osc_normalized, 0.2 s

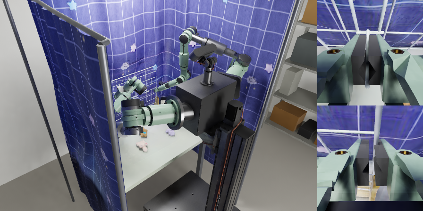R 614 -218 269, 80 3 -60, 5 -100 2, 5. L 598 153 355, 69 -3 -72, -2 -100 2, 2. Camera -684 852 1265, 63 -53 -56, -65 -76 0

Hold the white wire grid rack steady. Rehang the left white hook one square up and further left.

[0.000, 0.000, 0.000, 0.000, 0.000, 0.000, 1.00, -0.002, -0.002, -0.014, 0.000, 0.000, 0.000, 1.00]
